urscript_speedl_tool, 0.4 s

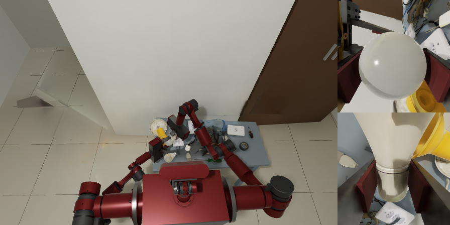R 13 1229 642, -15 99 -6, -64 -5 77, 31. L -34 1224 603, 74 21 65, -1 96 -29, 57. Camera 1382, -2 83 56, 100 3 0

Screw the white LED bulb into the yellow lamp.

speedl(in_tool([0.000, 0.000, 0.000, 0.00, 0.00, 0.00]), a=5) # right
rq_move(255) # right
speedl(in_tool([0.001, 0.001, -0.005, 0.00, 0.00, -2.06]), a=5) # left
rq_move(208) # left
